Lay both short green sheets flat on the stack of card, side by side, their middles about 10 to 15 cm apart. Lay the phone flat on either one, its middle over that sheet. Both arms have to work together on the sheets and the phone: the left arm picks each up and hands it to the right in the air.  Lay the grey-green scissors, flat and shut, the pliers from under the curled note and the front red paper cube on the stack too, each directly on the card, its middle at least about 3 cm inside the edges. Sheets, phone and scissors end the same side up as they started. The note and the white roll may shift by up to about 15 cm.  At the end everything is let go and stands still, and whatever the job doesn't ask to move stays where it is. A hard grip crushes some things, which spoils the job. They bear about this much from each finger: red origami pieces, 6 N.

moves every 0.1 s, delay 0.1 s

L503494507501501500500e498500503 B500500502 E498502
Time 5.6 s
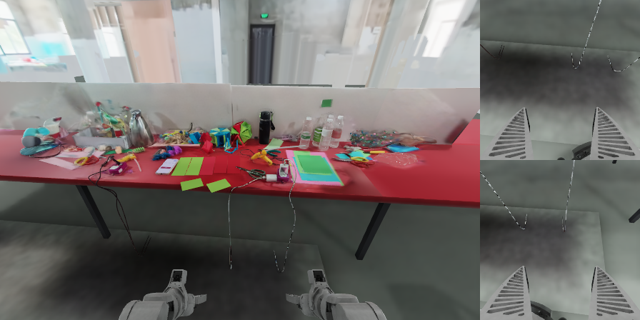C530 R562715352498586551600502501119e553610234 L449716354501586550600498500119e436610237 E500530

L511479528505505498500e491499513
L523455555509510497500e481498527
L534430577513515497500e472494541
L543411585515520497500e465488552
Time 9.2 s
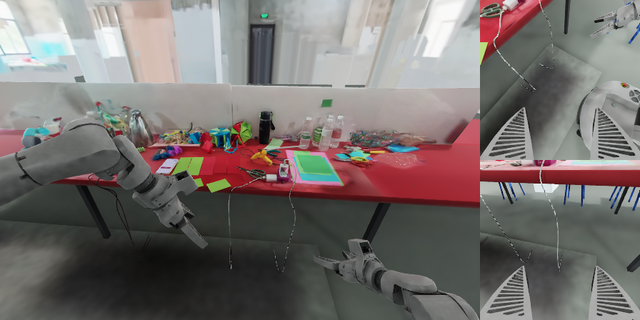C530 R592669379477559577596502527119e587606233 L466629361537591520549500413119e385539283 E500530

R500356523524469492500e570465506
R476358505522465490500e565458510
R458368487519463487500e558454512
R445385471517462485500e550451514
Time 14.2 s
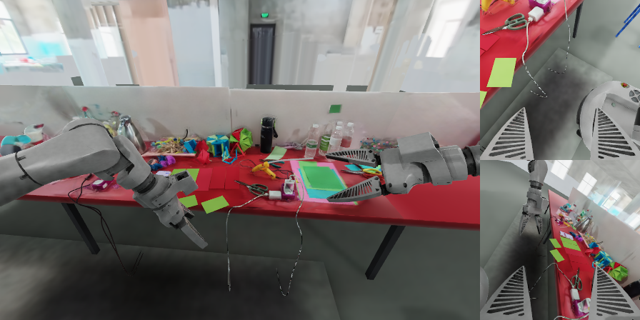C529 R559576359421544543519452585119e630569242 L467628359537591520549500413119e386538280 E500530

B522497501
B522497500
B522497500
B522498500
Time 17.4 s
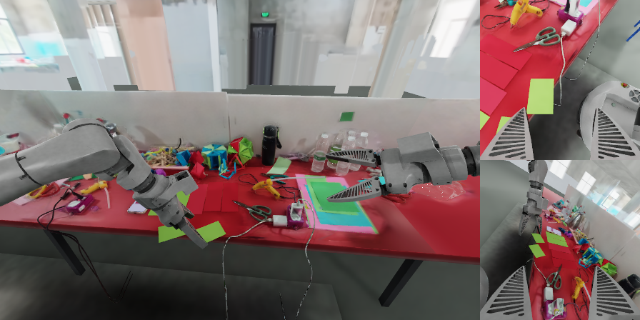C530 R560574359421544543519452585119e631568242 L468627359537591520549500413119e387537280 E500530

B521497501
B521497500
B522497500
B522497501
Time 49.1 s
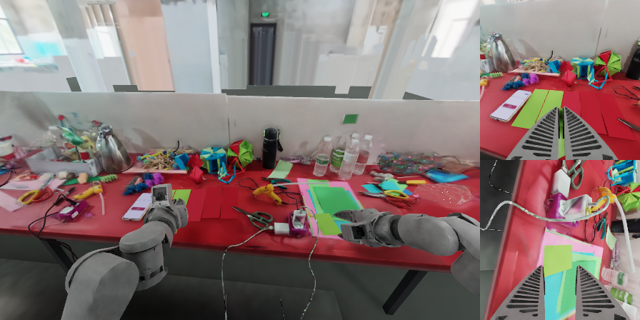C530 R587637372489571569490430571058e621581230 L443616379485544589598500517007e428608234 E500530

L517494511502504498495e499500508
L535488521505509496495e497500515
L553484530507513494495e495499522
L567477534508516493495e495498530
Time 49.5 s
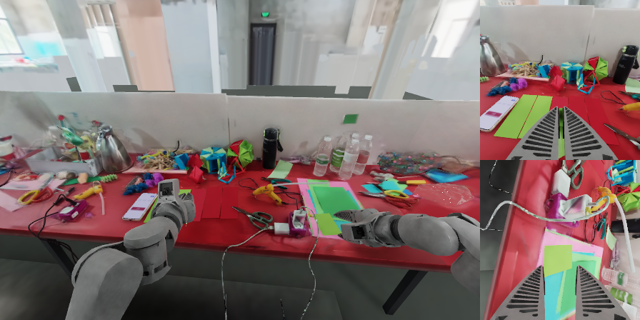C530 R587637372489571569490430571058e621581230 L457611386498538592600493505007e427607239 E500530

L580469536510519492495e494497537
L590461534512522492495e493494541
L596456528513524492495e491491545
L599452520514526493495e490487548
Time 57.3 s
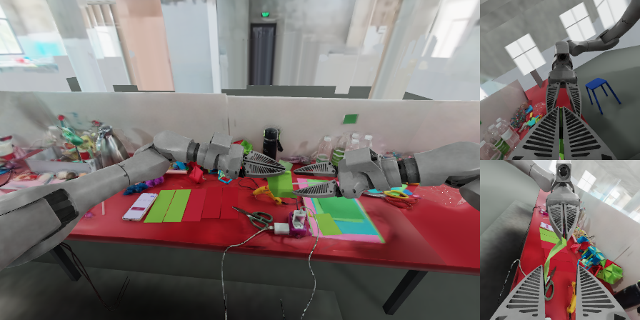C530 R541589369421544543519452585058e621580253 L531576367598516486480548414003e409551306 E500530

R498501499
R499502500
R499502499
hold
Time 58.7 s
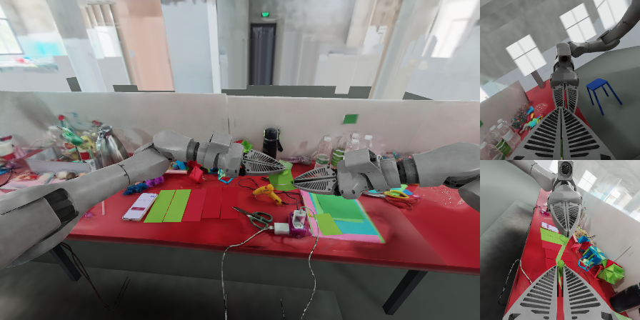C530 R541589369421544542519452586006e621580253 L531575367598515487481548415000e409550306 E500530

L500503499
L500503499
L500503499
L500503499
L500502499
L500502499
L500502499
L500502499
L500502499
L500502499
L500502499
L500502499
L500502499
L500502499500500501532
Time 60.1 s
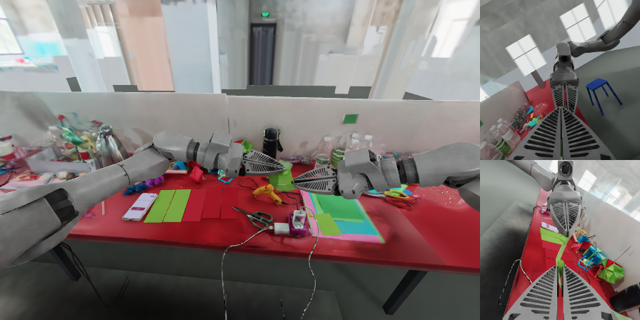C530 R541589369421545542519452586006e621580253 L531575367598516487481548415000e409550306 E500530

L500502499500500501532
L500501499500500500523
L501497498
L501497499
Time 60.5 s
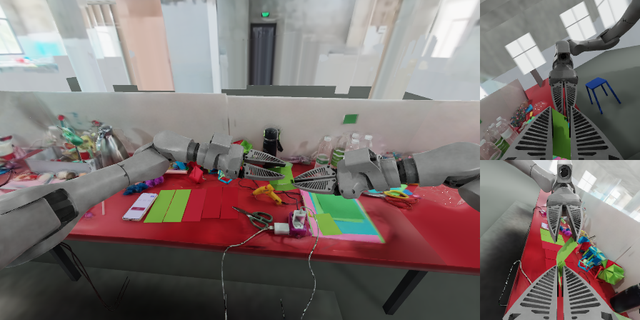C530 R540589369421544542519452586006e621580253 L531576367598517487480548414031e409550306 E500530

L501498499
L500498499
L498493498500500500540
L495488496500500500540
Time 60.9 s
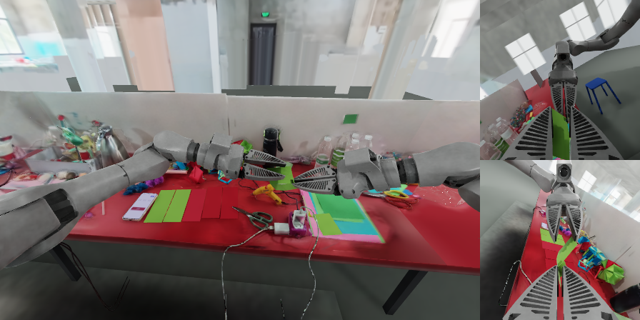C530 R540589369421544542519452586006e621580253 L531576366598517486480548414049e408550306 E500530

L493485497500500500540
L493485497500500500526
L496490499500500500515
L498495500500500499505
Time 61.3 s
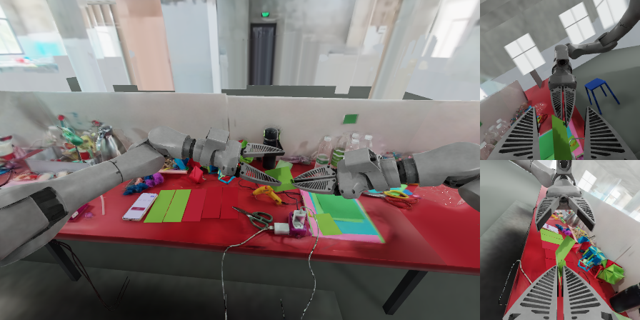C530 R541589369421544542519452586006e621580253 L529572365598517486480548415091e406548304 E500530

L500497500
L500497501e499494500
L499498501e498494501
L498495504
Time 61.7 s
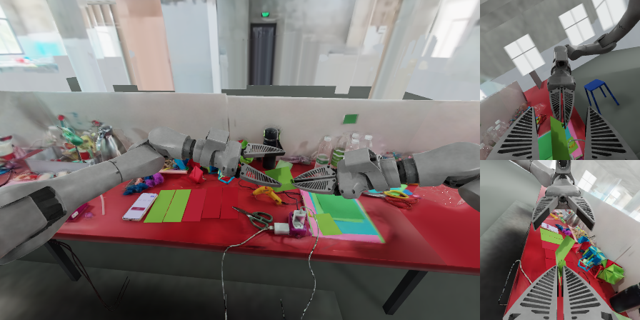C530 R541589369421544542519452586006e621580253 L529572364598516486479548415092e406548305 E500530

L499498503
hold
hold
hold
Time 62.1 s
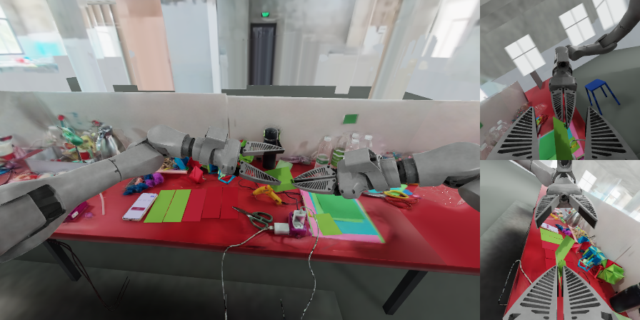C530 R541589369421544542519452586006e621580253 L529571365598516486480548415092e406547305 E500530

hold
R504504503501501499494e500500498
R517516511502504495494e501500495
R535532519503508489494e502500492
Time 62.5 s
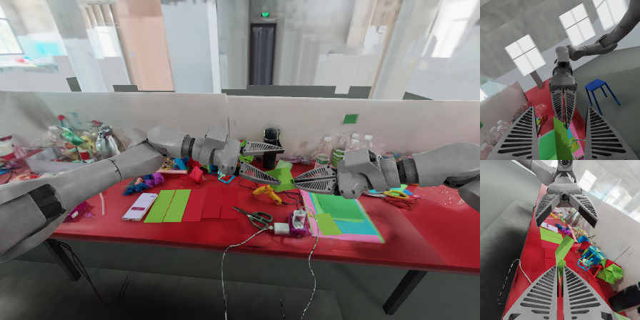C530 R545593372425548546519449584006e621580251 L529571365598516486480548415092e406547305 E500530

R552545525504511484494e503499489
R565553525504512480494e503498487
R577556523504512477494e504497486
R583554519505511475494e504496485
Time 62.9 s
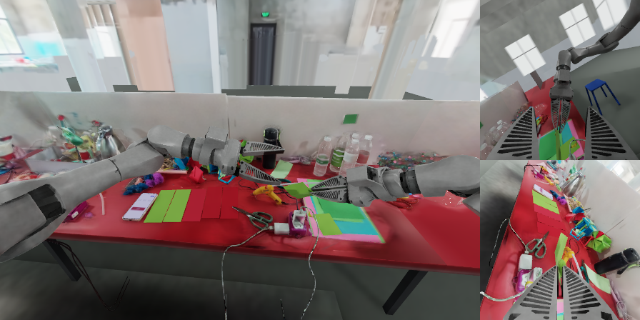C530 R569611382447561559516439577006e622580247 L529571365598516486480548415092e406547305 E500530

R585550512505509474494e504496484
R581544506504507474494e504496485
R572536501503505477494e503495487
R560527498502503480494e503496489
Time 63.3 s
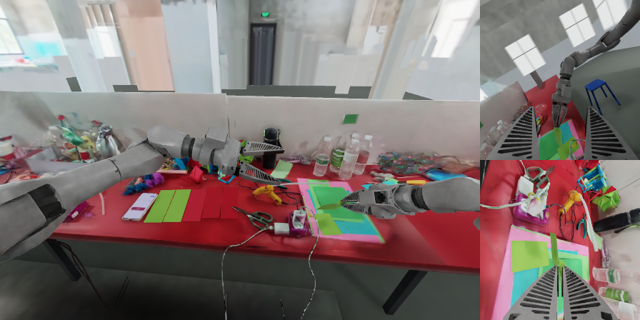C530 R602627386478570569500430571006e623578242 L529571365598516486480548415092e406547305 E500530

R546520497501501484494e502497492
R528512497501501491494e502498495
R512505498500501497494e501498497
R504502499
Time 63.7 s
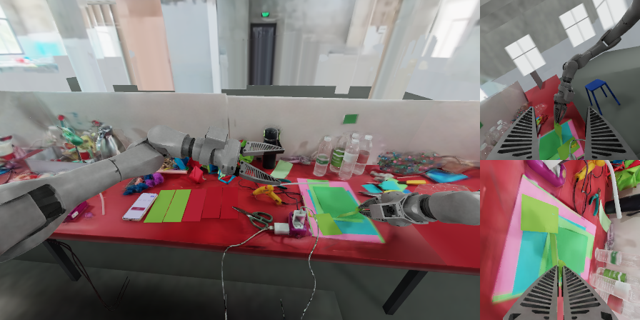C530 R614633385490571570490429570006e624577240 L529571365598516486480548415092e406547305 E500530

R503501500
hold
hold
hold
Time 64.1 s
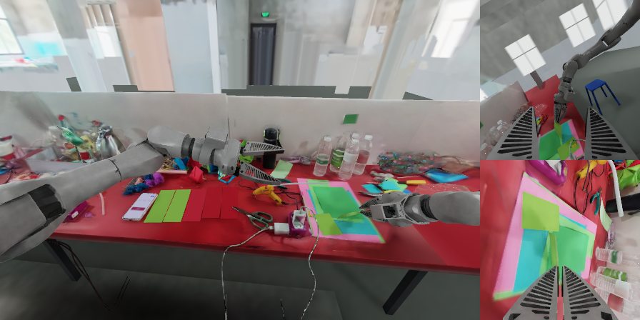C530 R614633385490571570490430571006e624577239 L529571365598516486480548415092e406547305 E500530

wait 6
R501505497
R501510494
R502513491
R503513491
R502512492
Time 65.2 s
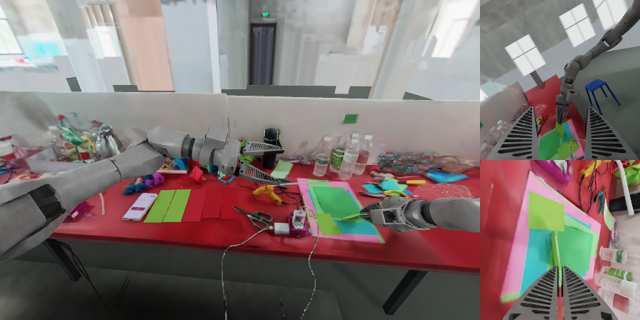C530 R615637383490572569491430571006e623578237 L529571365598516486480548415092e406547305 E500530

R502512492
R502507495
R502507495
R502508495
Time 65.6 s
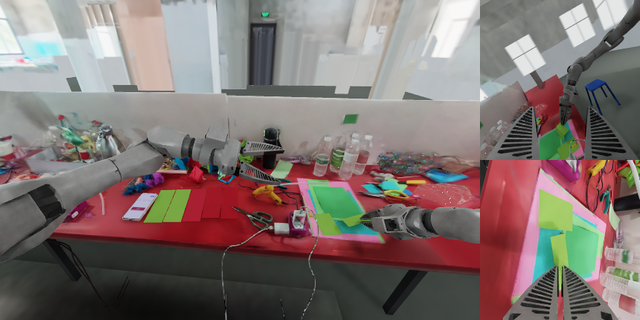C530 R616642380490572569491430571006e622579235 L529571365598516486480548415092e406547305 E500530

R502510493
R501506495501499499540
R501501498501499499540
R500498500501499500540
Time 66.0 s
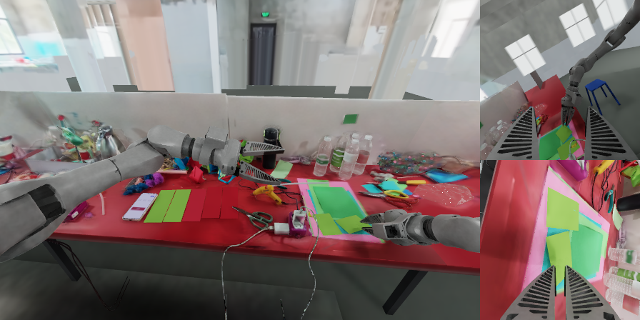C530 R616645378490571569490430571039e622580233 L529571365598516486480548415092e406547305 E500530

R500498501501499500520
R500498501500500500511
R500498501
R500498501
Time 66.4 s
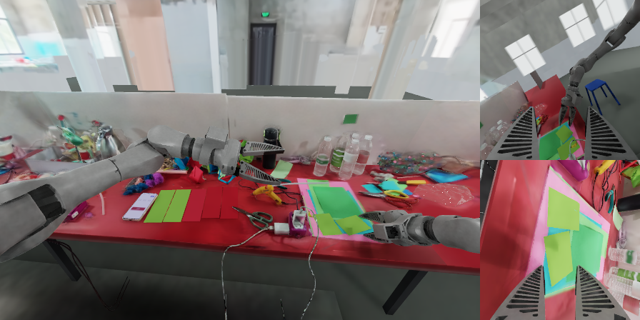C530 R616645378490572569490430571058e622580233 L529571365598516486480548415092e406547305 E500530

R500498501
R500498501
R501494497
R502490493
R500493487
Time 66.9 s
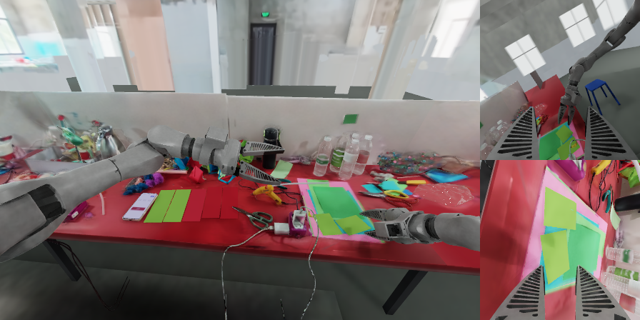C530 R617641378491571570490429570058e622579232 L529571365598516486480548415092e406547305 E500530

R499495485
R498495486
R498495486
R497493490499499500540
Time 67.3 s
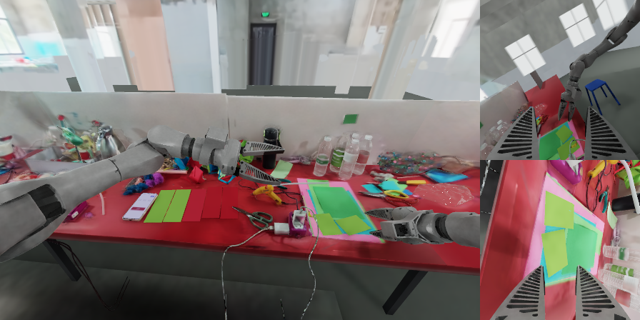C530 R618637374491571570490429570058e622578228 L529571365598516486480548415092e406547305 E500530

R497491493499499500540
R497488496500499500529
R497489496500499501510
R497493496499499501505
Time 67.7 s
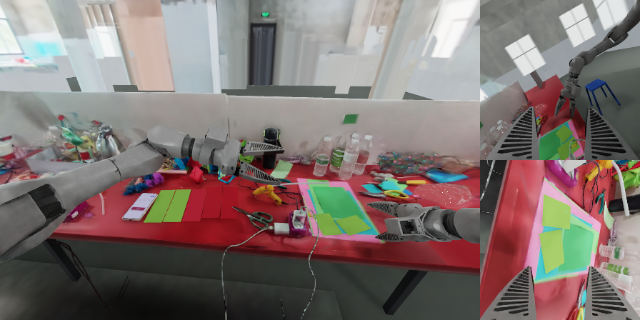C530 R618632373491570570490429570103e623577227 L529571365598516486480548415092e406547305 E500530

R497498497
R497501498
R498502498
R498502498
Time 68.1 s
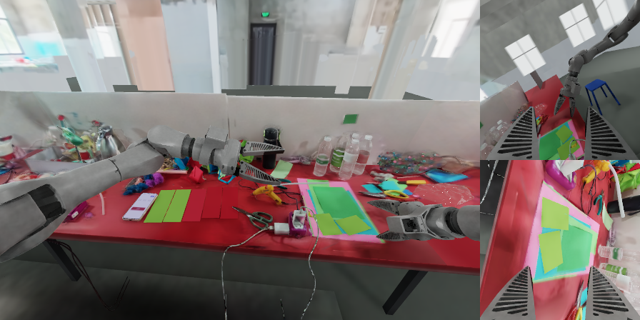C530 R617631372490571570490430570103e623577227 L529571365598516486480548415092e406547305 E500530

R498502498
R499501499
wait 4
L499500503500498500500e497499498
L496499514497494500500e496500496
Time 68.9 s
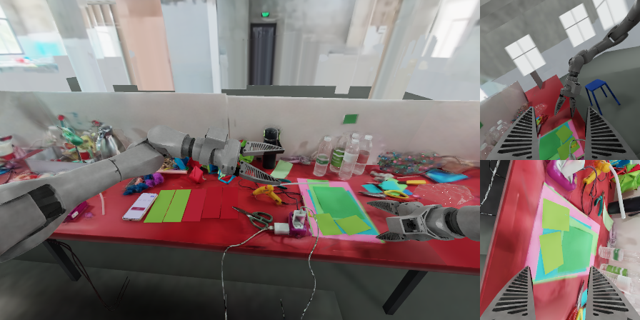C530 R617631372490571570490430570103e623577227 L528571366598516488482548414092e405547304 E500530

L491499526493490499500e494502495
L485502540490485499500e493504493
L476508553487481499500e491505490
L466514562484477498500e489506488
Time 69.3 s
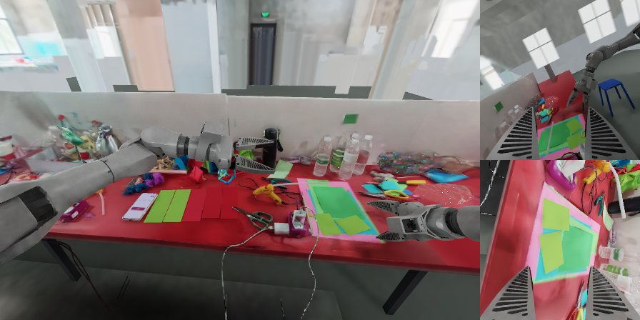C530 R617631372490571570490430570103e623577227 L522571383599514506500537407092e402548301 E500530

L452524570482472499500e487506486
L436536573480469501500e485505483
L423546568479469502500e485505482
L413556558478468503500e486505482
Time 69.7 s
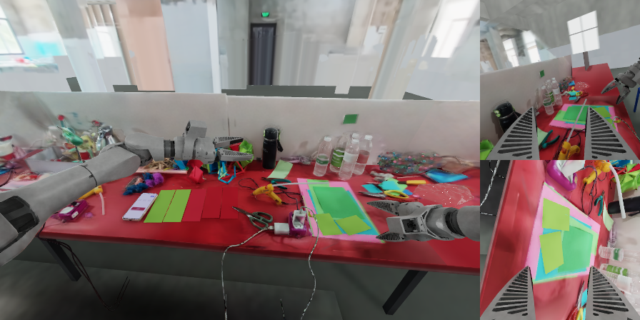C530 R617631372490571570490430570103e623577227 L493583417586521547546510412092e396549295 E500530

L400566549478467504500e485504480
L391574532477468506500e485502480
L387576516477469507500e486501480
L384577499477470509500e487500480
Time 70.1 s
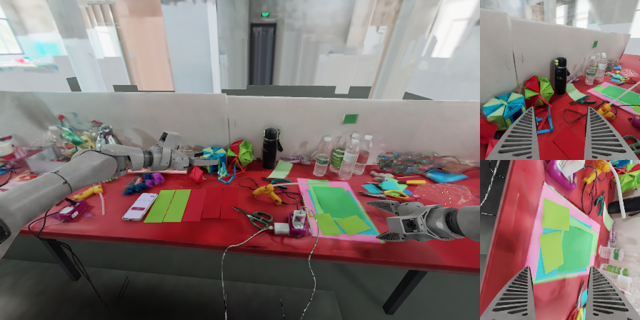C530 R617631372490571570490430570103e623577227 L449610430555545570581493441092e391550288 E500530

L388575483478472510500e488499480
L395568469479475510500e489498482
L407558459480479510500e491498483
L420548454482483509500e492497486
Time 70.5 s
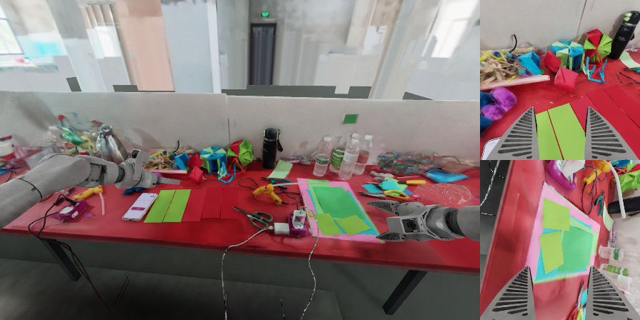C530 R617631372490571570490430570103e623577227 L411631422525567569596493472092e387549282 E500530

L434540454484486508500e494497488
L446530458487489507500e495498490
L462521467490492505500e496498492
L478513478494496503500e498499495
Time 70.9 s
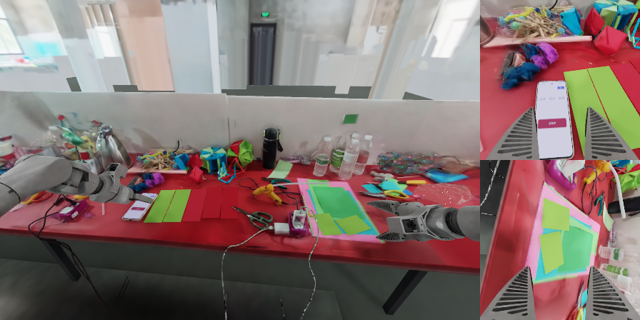C530 R617631372490571570490430570103e623577227 L388643406507581559599499489092e385548278 E500530

L491505490497499501500e499500497
L497503495
L499502498
hold
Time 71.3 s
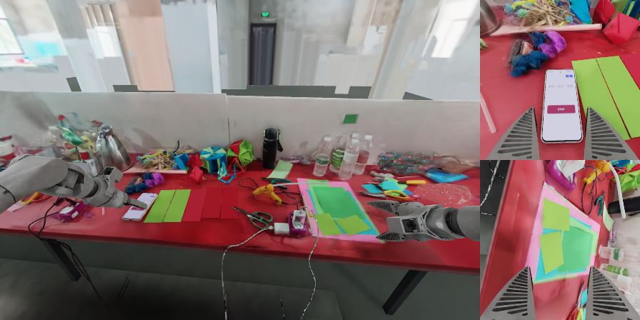C530 R617631372490571570490430570103e623577227 L387645404506582557599500490092e385548277 E500530

hold
hold
hold
hold
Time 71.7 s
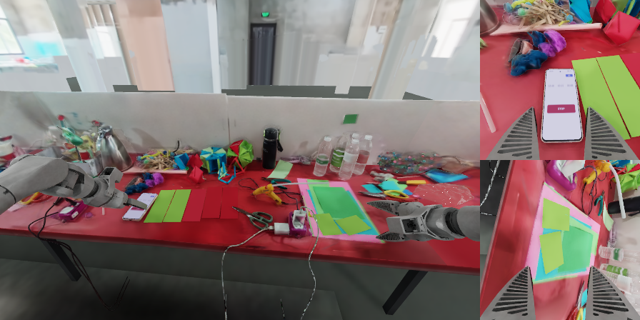C530 R617631372490571570490430570103e623577227 L386645404506582557599500489092e385548277 E500530

L501505501500499500500
L502510502
L503509501
L501510500
L500512499
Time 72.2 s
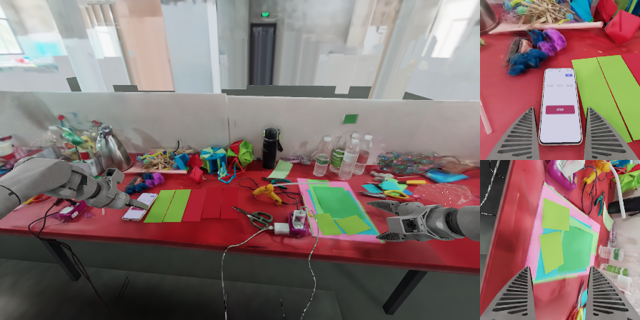C530 R617631372490571570490430570103e623577227 L387647405506582557600500490092e386550278 E500530

L500513499
L501509499
L501506499
L500505499
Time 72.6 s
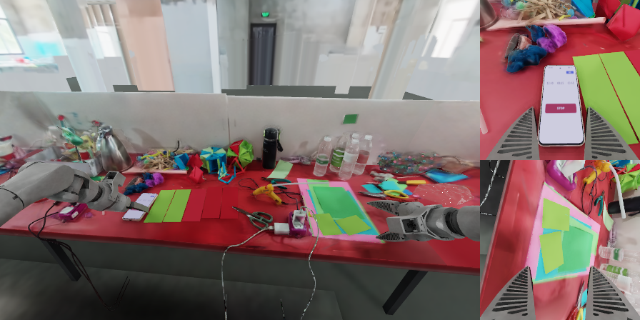C530 R617631372490571570490430570103e623577227 L387650405506582557600500491092e386551278 E500530

L500505499500499500460
L501504499500499500460
L501502499500500500460
L502502499500500500460
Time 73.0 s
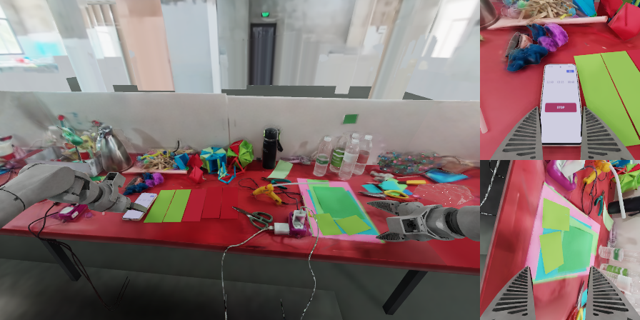C530 R617631372490571570490430570103e623577227 L386651405505582557600500491076e386551278 E500530

L502502499500500500460
L502496499
L502490499
L503485499
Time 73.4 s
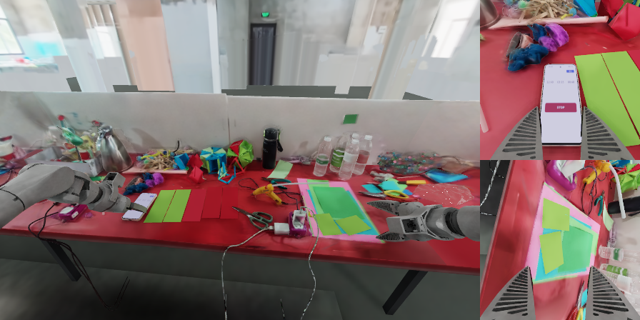C530 R617631372490571570490430570103e623577227 L386650404504582556600500492076e386550278 E500530

L504481502
L504480503
L504486503
L503492502
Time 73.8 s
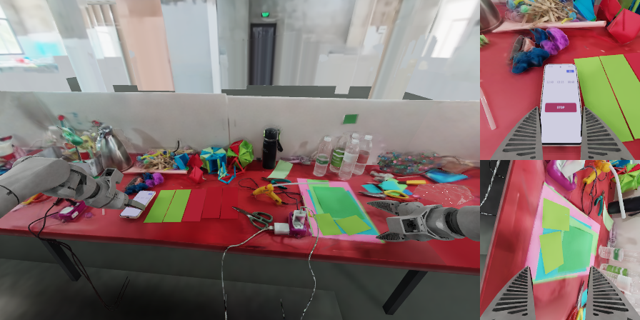C530 R617631372490571570490430570103e623577227 L386645404504582556600500492076e385549277 E500530

L504495502
L504495502
L505496502
L505496502
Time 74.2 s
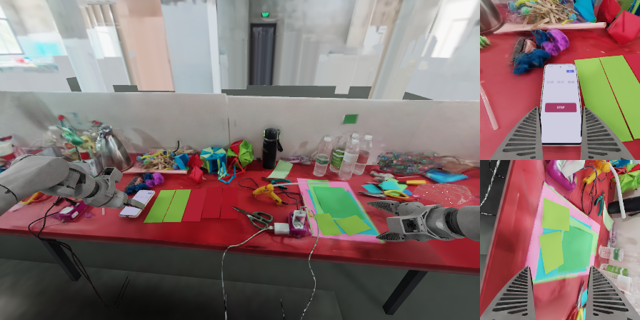C530 R617631372490571570490430570103e623577227 L386645404504582557600500492076e385549277 E500530

L503497502
L501498501
hold
hold
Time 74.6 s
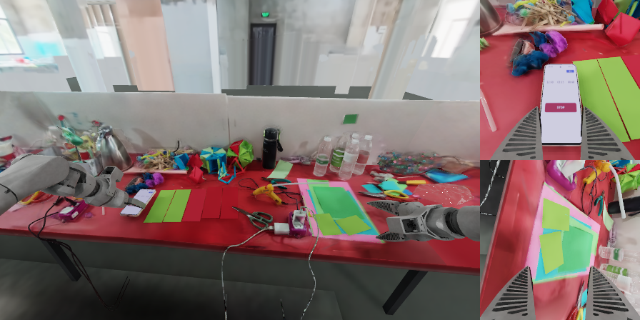C530 R617631372490571570490430570103e623577227 L387644404505582557600500492076e385549278 E500530

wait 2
L512496505501503500490e501500502
L544487518504512500490e504501508
L588473531508523500490e508502516
L632455538512534500490e512501523
L666439529515543501490e516498530
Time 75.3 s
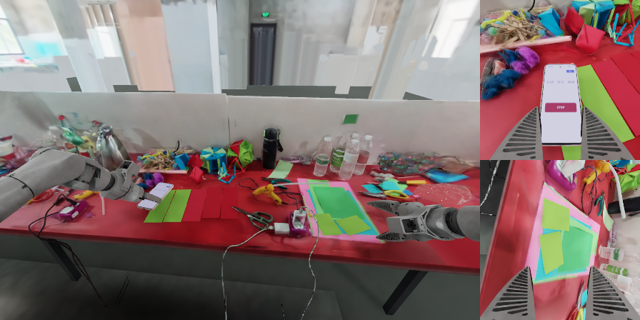C530 R617631372490571570490430570103e623577227 L417636413522577560593502463076e388549282 E500530

L609455516511528501490e511498519
L617448500512531502490e513495521
L650442475515543507490e519492529
L618451478511532503490e515493522
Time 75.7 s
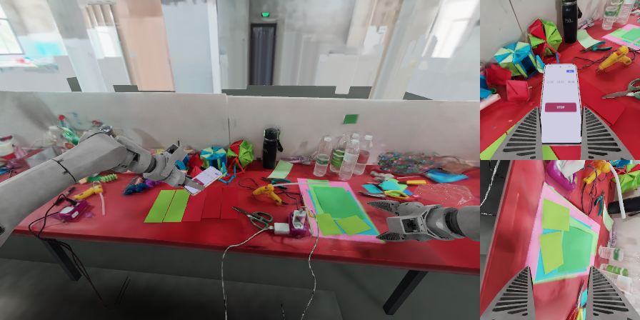C530 R617631373490571570489430570103e623577227 L472617411549570553562515423076e393547291 E500530

L605453464512533505490e516490522
L616457438515542511490e521486527
L589464451511530506490e516489519
L566470451511526508490e515487517
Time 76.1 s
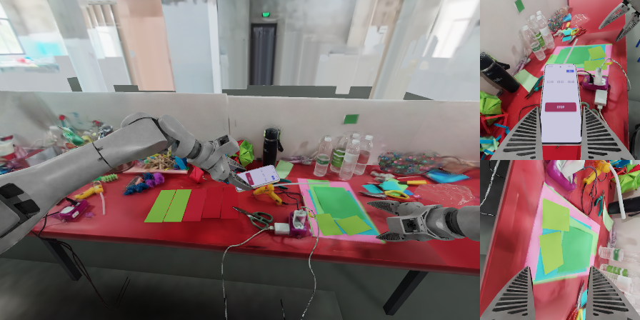C530 R617631372490571570490430570104e623577227 L513601393564567537519532407076e400543301 E500530

L562480437512530512490e518485518
L561480433511531511490e518485518
L532487462508518507490e511490511
L513493486504507502490e504495504
